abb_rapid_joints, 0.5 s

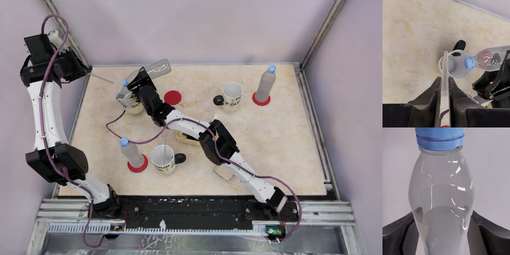R joints 53 153 131 19 24 -99, 521 205 208, 88 47 -5, -3 16 99, 53. L joints 18 96 108 -50 16 -10, 437 386 330, 81 -4 -59, 18 -93 31, 9. Camera -150 -35 966, 48 4 -88, 2 -100 -4
T_ROB_R: MoveAbsJ [52.5,152.9,131.1,19.2,24.2,-98.5], vmax, fine, tool0;
T_ROB_R: g_MoveTo 53.0;
T_ROB_L: MoveAbsJ [17.5,95.7,108.4,-49.9,16.5,-10.3], vmax, fine, tool0;
T_ROB_L: g_MoveTo 8.6;

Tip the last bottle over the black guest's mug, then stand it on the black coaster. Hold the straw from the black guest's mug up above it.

T_ROB_R: MoveAbsJ [47.8,145.9,115.6,35.8,20.6,-52.3], vmax, fine, tool0;
T_ROB_R: g_MoveTo 41.3;
T_ROB_L: MoveAbsJ [11.2,90.6,92.6,-37.3,19.6,-8.0], vmax, fine, tool0;
T_ROB_L: g_MoveTo 0.0;
